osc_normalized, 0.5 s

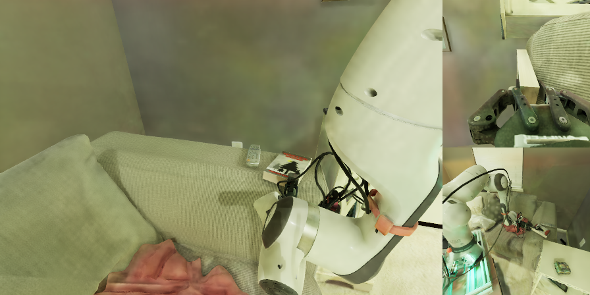R 590 46 -45, 56 -82 -9, -2 9 -100, 38. Camera 288 502 391, 71 -48 -51, -58 -81 -5

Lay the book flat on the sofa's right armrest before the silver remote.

[-0.091, 0.140, 0.030, -0.002, -0.006, -0.010, -0.28]
